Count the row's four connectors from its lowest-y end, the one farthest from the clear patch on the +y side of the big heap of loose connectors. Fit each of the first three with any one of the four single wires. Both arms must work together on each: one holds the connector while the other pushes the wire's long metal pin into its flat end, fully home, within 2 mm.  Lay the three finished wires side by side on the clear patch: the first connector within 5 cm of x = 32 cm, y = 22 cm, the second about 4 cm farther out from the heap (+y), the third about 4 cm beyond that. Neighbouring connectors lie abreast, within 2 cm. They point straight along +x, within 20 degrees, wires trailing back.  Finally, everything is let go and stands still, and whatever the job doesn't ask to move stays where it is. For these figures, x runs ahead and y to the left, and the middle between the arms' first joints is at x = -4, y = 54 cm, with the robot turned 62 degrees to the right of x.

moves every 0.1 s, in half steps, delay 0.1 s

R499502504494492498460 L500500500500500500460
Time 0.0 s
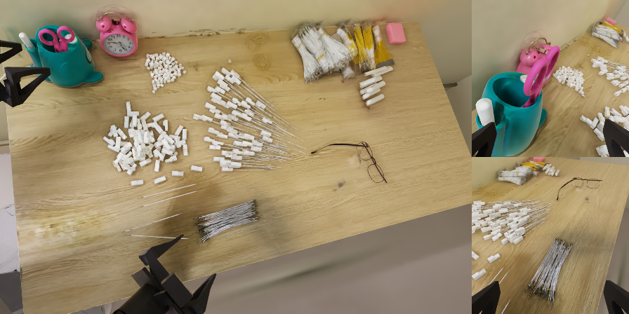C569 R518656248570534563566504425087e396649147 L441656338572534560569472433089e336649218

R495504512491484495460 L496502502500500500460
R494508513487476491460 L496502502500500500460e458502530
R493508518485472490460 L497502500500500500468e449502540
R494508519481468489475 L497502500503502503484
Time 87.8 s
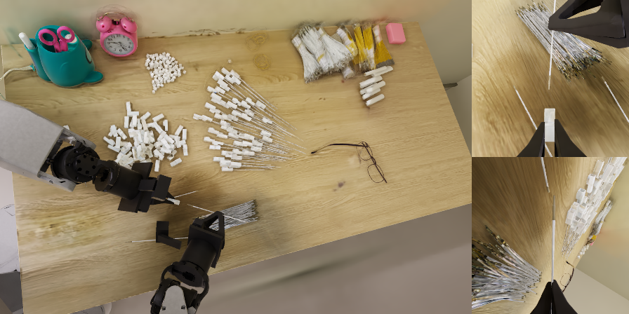C569 R533682270544549575497417556001e501614129 L508686277579558480476501403008e363637321

R493500502
R494502500
hold
hold
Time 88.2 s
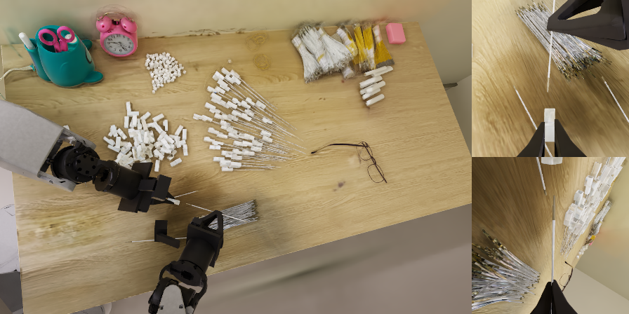C569 R533682270545549575497417556001e501614129 L508686277579558480476501403008e363637321

hold
hold
R497502500 L502500501
R494502500 L502500504
R493500502 L502500507
R493500502 L502500507
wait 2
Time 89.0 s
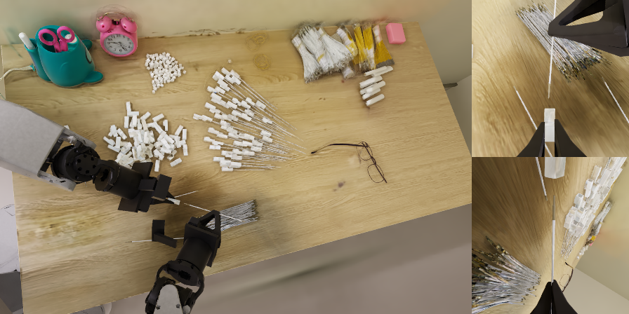C569 R531682271545549575497417556001e501614129 L508686277579558480475500403008e363637321

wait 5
R499502502 L500502503
R496502502 L500504503
R493502502 L502504504
R493502502 L502502504
R496500502
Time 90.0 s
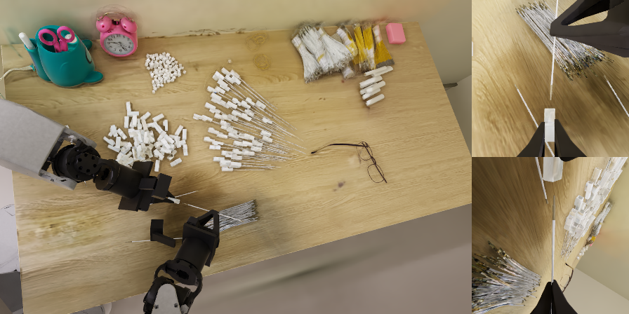C569 R530682271545549575497417556001e501615130 L508687277579558480475500403008e363637321

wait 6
R497500500
R494502500
R493502502
R490502502
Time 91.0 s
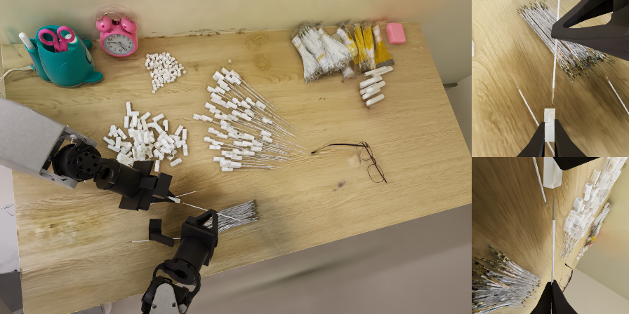C569 R530682271545549575497417556001e500615130 L508687278579558480475500403008e363637321

R490502502
R490502502
R487504502
R483504504
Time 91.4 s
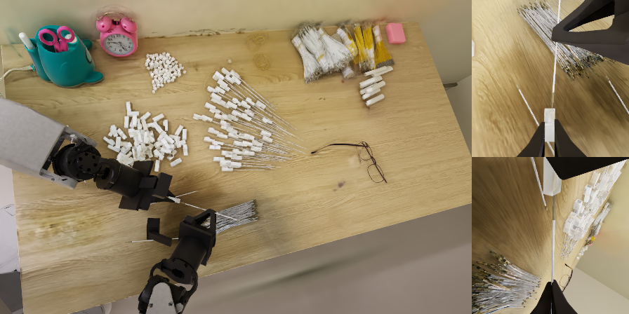C569 R529682271546549574497417556001e500615130 L508687278579558480475500403008e363637321

R483504504
R480506504
R476506506
R476506506
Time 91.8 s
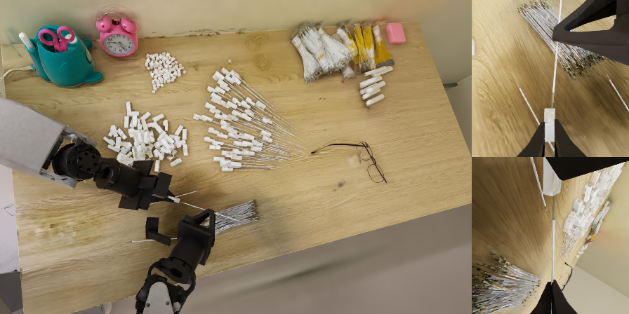C569 R529682271547548574497417556001e500616130 L508687278579558480475500403008e363637321

R472506508
R467506508
R476506506
R500500500500500500500
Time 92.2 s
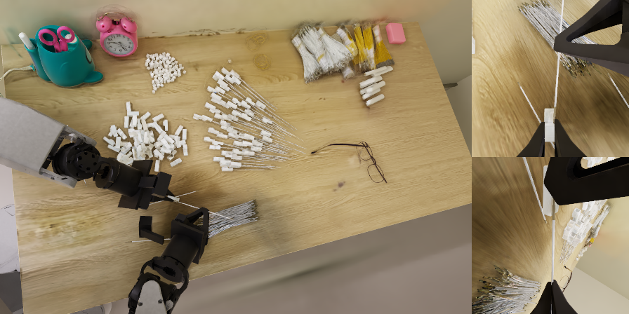C569 R525683272546548574497417556000e499617131 L508688278579559480475500403008e363637321

hold
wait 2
R510498498
R520498496
R525496493
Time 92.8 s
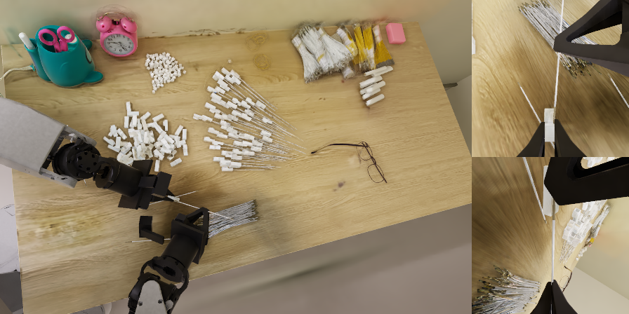C569 R526683272546549574497417556000e500617130 L508687278579559480475500403008e363637321

R528496492
R532496491
R539494489
R539494489
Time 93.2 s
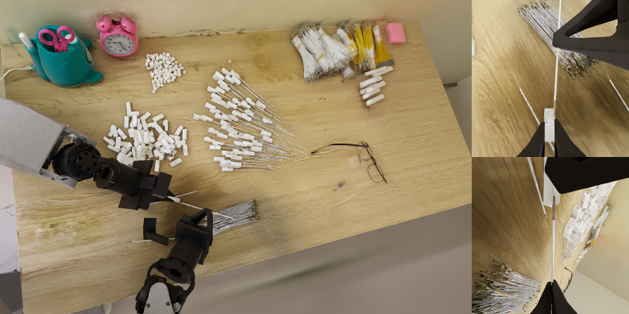C569 R529682271544549575497417556001e500615130 L508687278579558480475500403008e363637321

R533494489
R525494493
R513496498
R503500500
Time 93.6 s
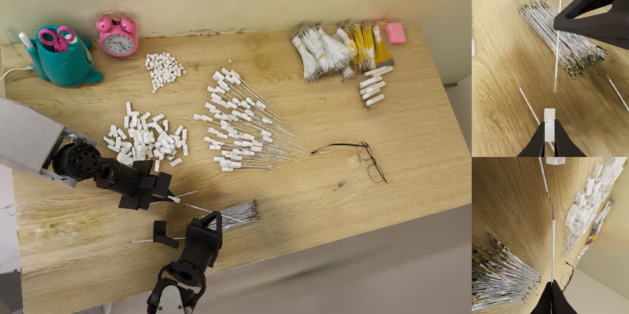C569 R533682270545549575497417556001e501614129 L508687278579558480475500403008e363637321

R496500502
R493500502
R493500502
R492500503
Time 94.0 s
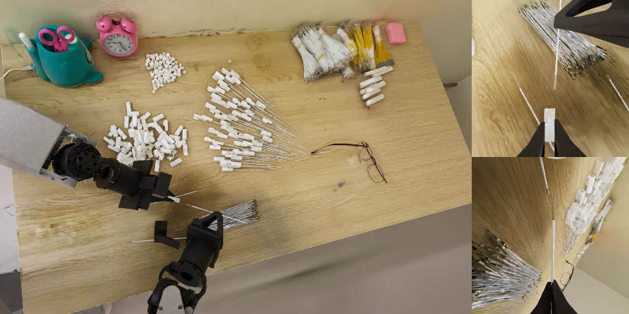C569 R533682270546549574497417556001e501614129 L508687278579558480475500403008e363637321

R492500503
hold
hold
hold
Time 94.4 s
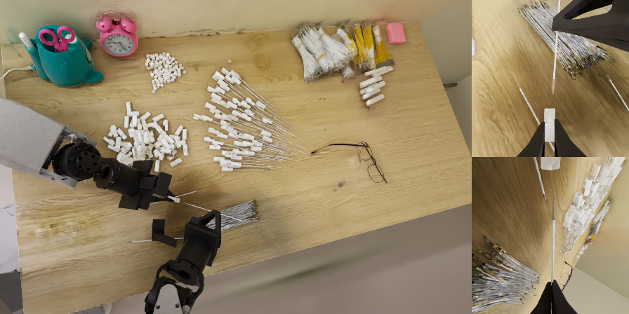C569 R532681271546549574497417556001e501615129 L508687278579558480475500403008e363637321

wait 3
R497502500
R494502500
R493502502
R496500502
hold
hold
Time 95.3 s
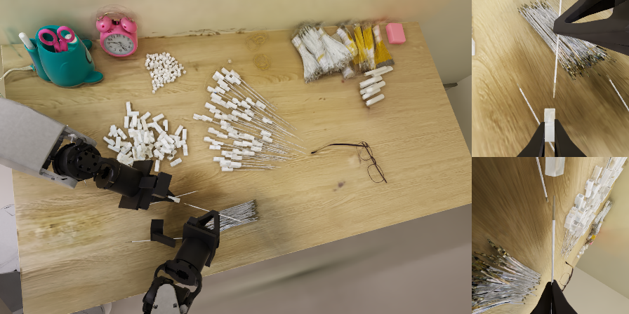C569 R531682271546549574497417556001e501615130 L508687278579558480475500403008e363637321

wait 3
R499500502
R496500502
R495500503 L498500499
R493502502
R492504501 L498500499
R492502501
R494502500
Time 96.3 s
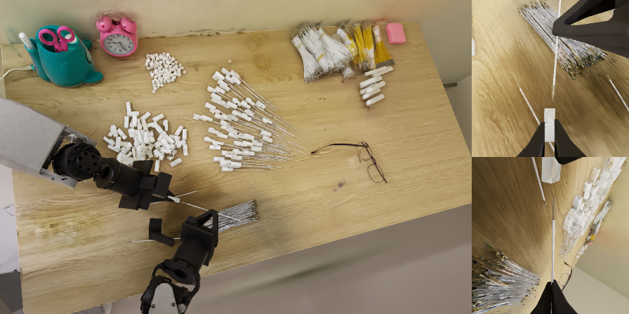C569 R530682271546549574497417556001e500615130 L508687278579558480475500403008e363637321

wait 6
L500496497
L498496499
L498496499
hold
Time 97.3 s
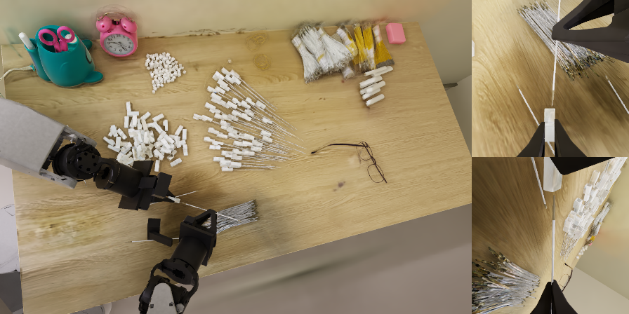C569 R529682271546549574497417556001e500615130 L508687278579558480475500403008e363637321

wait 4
R497500500
R496502502
R493502502
R493502502
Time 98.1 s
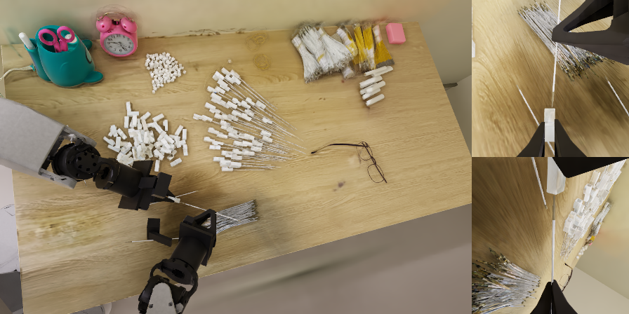C569 R529682271546549574497417556001e500615130 L508686278579558480475500403008e363637321

R490502502
R486502504
R489500504
R486502504
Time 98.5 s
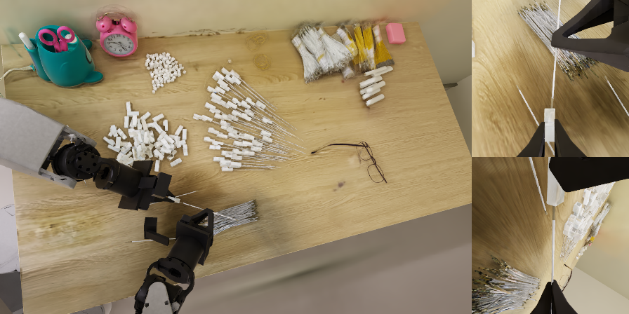C569 R527683272546548575497417556001e500616130 L508686278579558480475500403008e363637321

R486502504
R489502504
R486502504
R486502501
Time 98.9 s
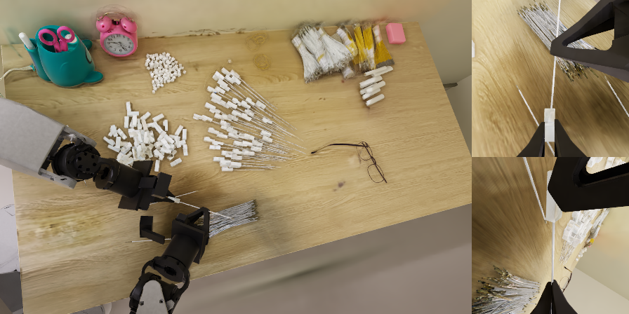C569 R525683272546548574497417556001e499617131 L508686278579558480475500403008e363637321

R489502501
R486502504
R482504506
R482504506
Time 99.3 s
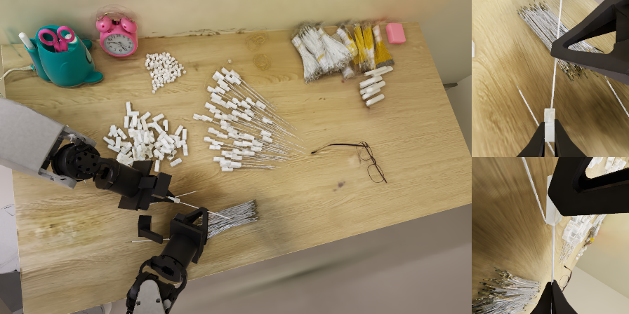C569 R525683272547548574497417556001e499617131 L508687278579558480475500403008e363637321

R479504506
R473504506
R476504506
R472504508
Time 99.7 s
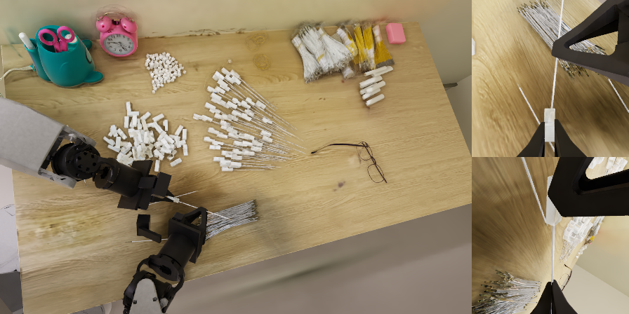C569 R524683272549548573497417556001e499618131 L507687278578559480475500403008e362637321

R500500500500500500499
R500500500
R496500502
hold
R508498497
R520496496
R529494494
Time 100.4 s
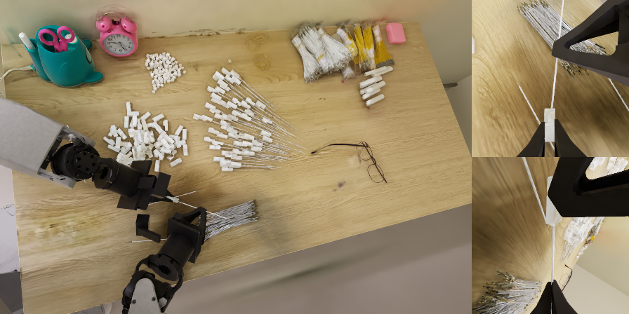C569 R524683273548548573497417556001e499618131 L507687278579559480476500403008e362637321

R532494491
R536494489
R544492486
R543492487
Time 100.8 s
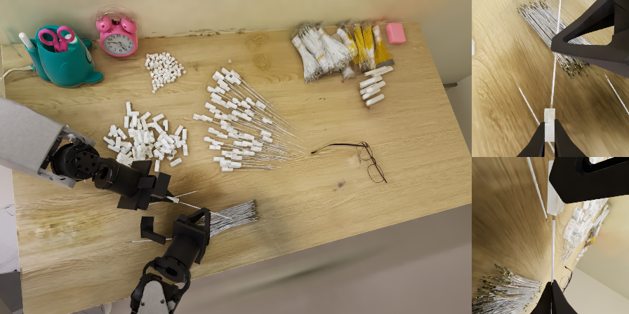C569 R528683271547548574497417556001e500616130 L507687278579558480475500403008e362637321

R536494489
R527494494
R513496498
R503496500
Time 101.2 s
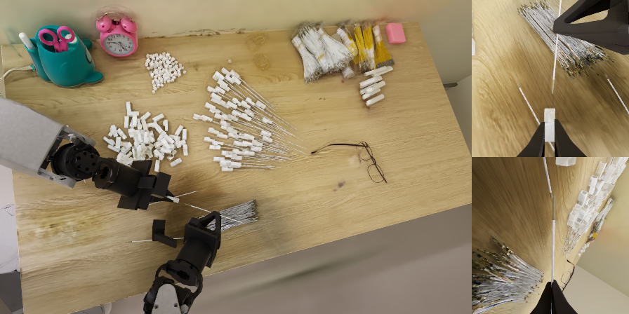C569 R532683270547549574497417556001e500615130 L508687278579558480475500403008e362637321

R497496503
R495498503
R493498502
R493500502
R495498503
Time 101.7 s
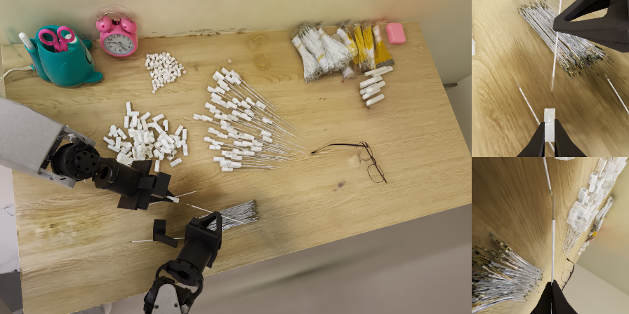C569 R532682270548548573497417556001e500615130 L508687278579558480475500403008e362637321

hold
hold
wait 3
R506502502500492506499
R508506507501486511500
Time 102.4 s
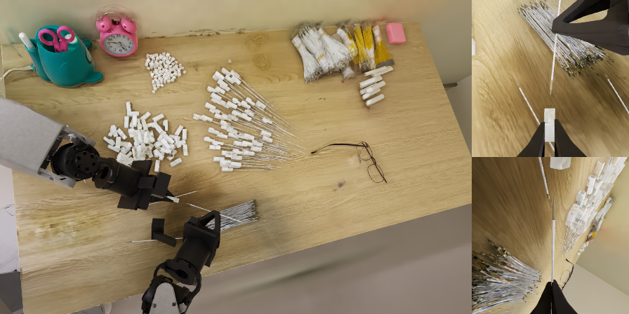C569 R530683271545549575497417556001e501615130 L508687278579558480475500403008e362637321

R512506508501482514499
R527504502501484511499
R529502504502484510499
R524502505501484511499
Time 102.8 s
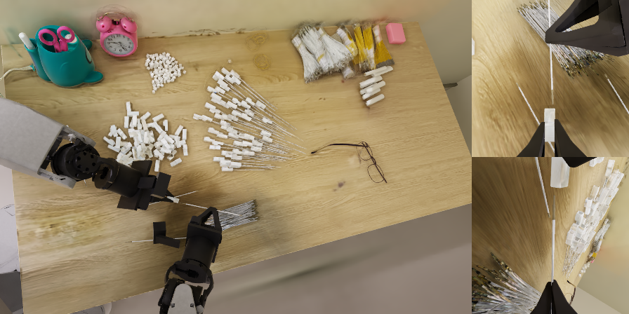C569 R531685273529552580498417555001e502614130 L507687278579558480475500403008e362637321

R512502505500492506500
R505498504
R496498502
R490500502
